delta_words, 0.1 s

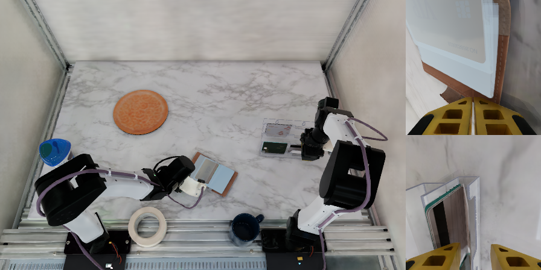R 369 889 455, -1 100 9, -11 9 -99, 24. L -50 932 403, 28 75 59, -42 65 -63, 0. Camera 944, 1 86 51, 100 -1 0

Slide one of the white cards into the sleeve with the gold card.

R right 0 close 1 L left 7 down 10 near 5 tipnear 2 tipleft 2 open 1
